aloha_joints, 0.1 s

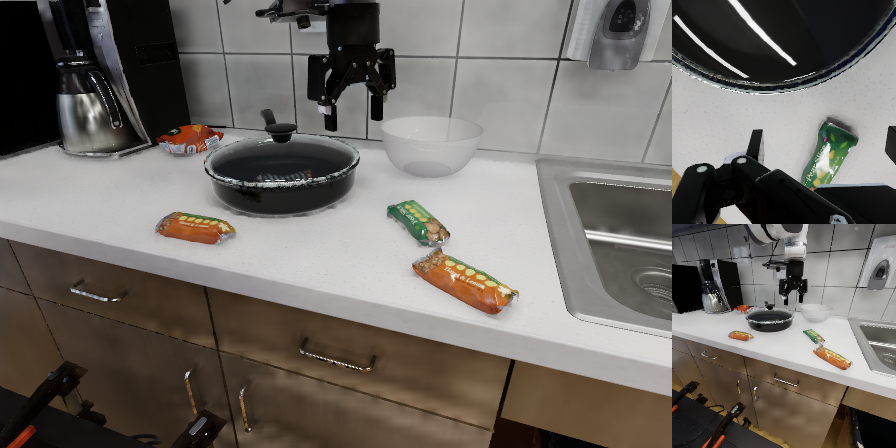R joints 6 16 -22 -108 5 123 102, 594 -160 140, -1 -3 -100, 85 -53 1, 87. Camera 9 -336 293, 83 30 -47, 33 -94 -2
[0.099, 0.277, -0.379, -1.887, 0.082, 2.139, 1.779, 1.00]

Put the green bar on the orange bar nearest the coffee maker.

[0.058, 0.300, -0.404, -1.918, 0.134, 2.188, 1.815, 1.00]
